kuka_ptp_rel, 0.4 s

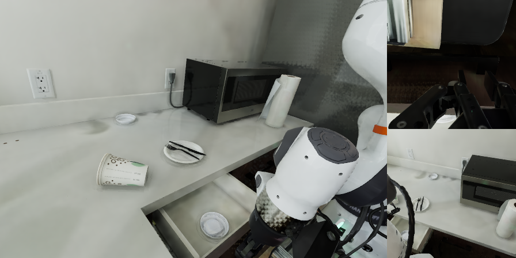R joints 36 2 34 -162 -43 164 107, 107 349 -53, 17 0 -99, -7 100 -1, 30. Camera -14 658 396, 70 -57 -42, -59 -80 11

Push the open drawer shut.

PTP_REL {A1 -0.86, A2 0.96, A3 -1.92, A4 1.30, A5 -0.25, A6 -0.04, A7 -2.92}
GRIP(30.3)
